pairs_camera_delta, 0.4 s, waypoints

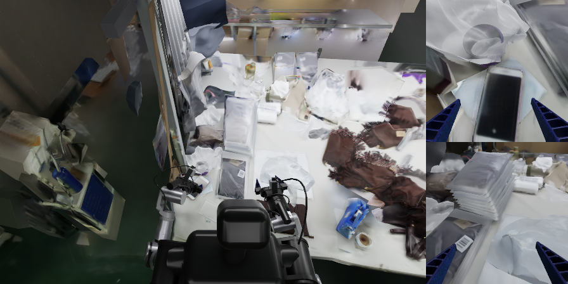R 295 200 1273, -14 -63 76, 99 -16 5, 103. L -110 235 1374, 33 -11 94, 89 38 -26, 94. Camera 1356, -3 -57 -82

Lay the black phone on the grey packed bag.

L: position x=+30 y=+29 z=+88 rotation rx=-6.0 ry=+3.9 rz=+10.0 grip=-1
